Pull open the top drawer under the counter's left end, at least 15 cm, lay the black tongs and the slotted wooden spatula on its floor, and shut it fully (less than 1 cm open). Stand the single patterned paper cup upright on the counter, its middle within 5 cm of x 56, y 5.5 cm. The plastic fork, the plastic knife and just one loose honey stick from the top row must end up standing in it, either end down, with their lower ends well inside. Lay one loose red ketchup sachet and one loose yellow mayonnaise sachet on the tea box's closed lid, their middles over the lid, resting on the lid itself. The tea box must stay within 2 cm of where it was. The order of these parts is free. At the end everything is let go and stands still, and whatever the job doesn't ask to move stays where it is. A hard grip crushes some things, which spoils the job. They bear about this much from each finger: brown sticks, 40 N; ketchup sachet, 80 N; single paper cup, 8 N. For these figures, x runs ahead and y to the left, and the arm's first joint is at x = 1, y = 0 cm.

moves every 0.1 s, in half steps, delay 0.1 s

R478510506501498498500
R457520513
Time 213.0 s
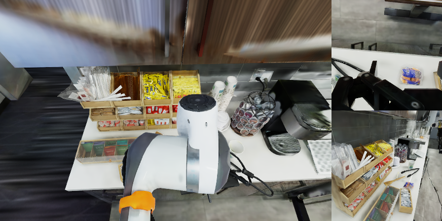C552 R528640287514598486401513490088e499577179

R414542523502494496493
R380558536505492496493
R360570544506490494486
R352576544506490494492
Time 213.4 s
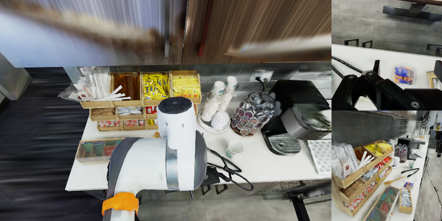C552 R513647290517598487402515485079e498576180

R354576545506490494493
R357576544506492494500
R356574546505492496491
R355574548505492496491
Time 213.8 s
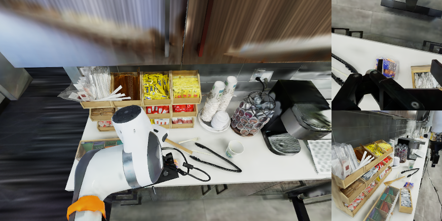C552 R491658296521597491404519479070e498574186

R354574550505492496493
R352574549505492496500
R350576548505490496490
R348576549505488496490
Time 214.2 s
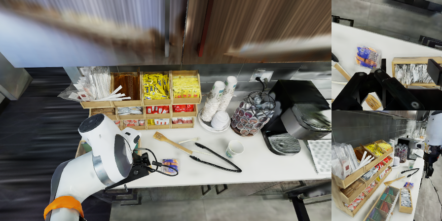C552 R470669301525597495406523473061e495572197

R351582543505482491493
R357590540507478488500
R365602526509468484492
R370610515511462481492
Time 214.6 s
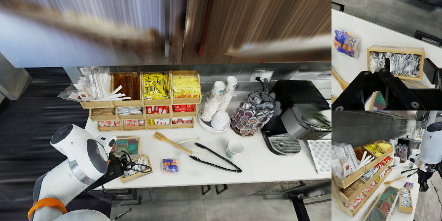C552 R449682304531595501412529463052e490571211

R379620500514454478494
R386626487516450475500
R398634474517444473494
R408638463517440473494
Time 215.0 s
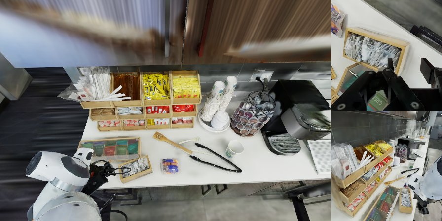C552 R434700301542589518430544445046e484574227

R420642451518436471494
R429646443518434471500
R438648434519432469495
R446646432521430466495
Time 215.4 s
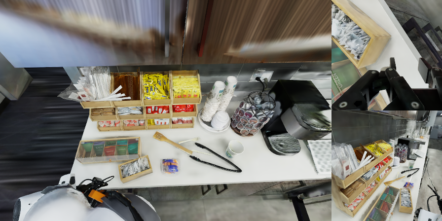C552 R424718293544581539456557431039e475580240

R454642443521434466494
R460642453522438469500
R475630488518456476500
R487622520514470483500
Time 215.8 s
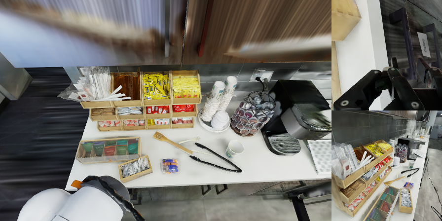C552 R418738282538570561492568427034e460592250

R497594542510486490500
R502570551507494495500
R499538543507500499500
R493516530506500501500
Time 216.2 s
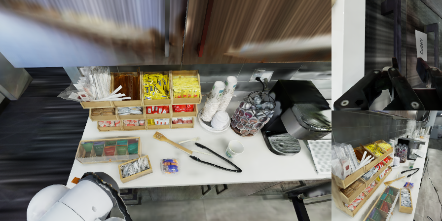C552 R419754285537566566504570429034e451604256

R489502519506500501500
R490496515506500501500
R491496511506500501500
R493496512506498501500
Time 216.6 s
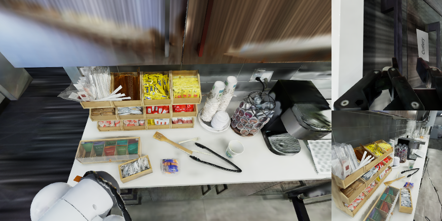C552 R419754286537566566503570429034e450606257

R494498511
R496498507
R498500504
hold
